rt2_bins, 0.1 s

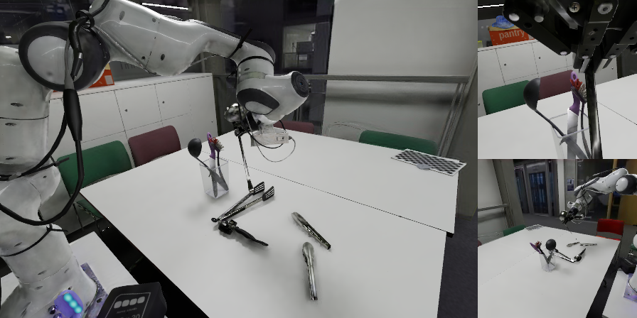R 632 -81 362, 18 80 -57, 94 -31 -14, 11. Camera 28 -649 635, 66 63 -42, 67 -74 -6

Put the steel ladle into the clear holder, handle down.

0 131 142 137 140 126 133 255
